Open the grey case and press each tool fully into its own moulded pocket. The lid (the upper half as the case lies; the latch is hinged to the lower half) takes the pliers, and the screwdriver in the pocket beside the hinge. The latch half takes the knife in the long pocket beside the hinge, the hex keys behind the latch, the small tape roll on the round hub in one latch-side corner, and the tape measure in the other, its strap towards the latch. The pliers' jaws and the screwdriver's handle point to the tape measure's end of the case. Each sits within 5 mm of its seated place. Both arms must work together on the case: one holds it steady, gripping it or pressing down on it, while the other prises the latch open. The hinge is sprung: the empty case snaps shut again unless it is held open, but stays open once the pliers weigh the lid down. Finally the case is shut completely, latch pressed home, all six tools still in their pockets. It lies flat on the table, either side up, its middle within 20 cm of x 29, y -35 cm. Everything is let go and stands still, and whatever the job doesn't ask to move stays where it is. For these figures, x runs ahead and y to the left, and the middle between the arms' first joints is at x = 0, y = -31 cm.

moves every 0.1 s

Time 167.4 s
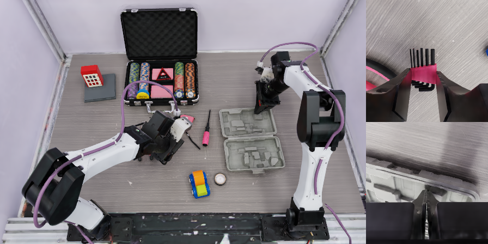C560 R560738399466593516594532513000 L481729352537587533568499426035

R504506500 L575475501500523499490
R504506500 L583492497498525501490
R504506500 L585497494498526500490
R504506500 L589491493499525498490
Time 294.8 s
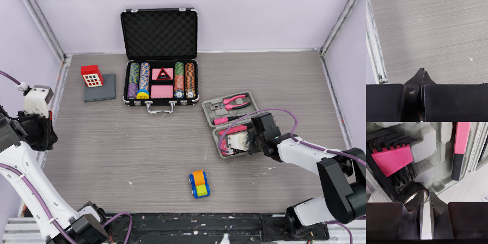C560 R561738372491584553486446583010 L405677343512575565599499483000

R500500502501499500506
R500499502
hold
hold
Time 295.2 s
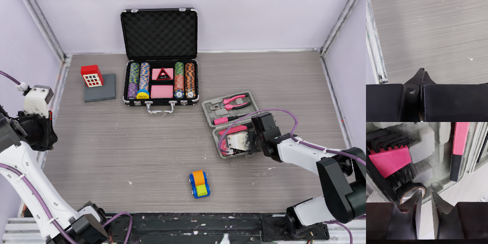C560 R561737372491584554486446583013 L405677343512575565599499483000

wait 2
R500491500
R500481500
R496475504500498501513
R491469509501496501513
R488472514502494501509
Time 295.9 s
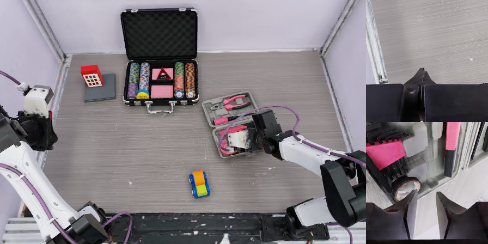C560 R561734373491584553485446583026 L405677343512575565599499483000

R488481511501494501500
R489488507499494500500
R490491507499494500500
R489492509499494500500
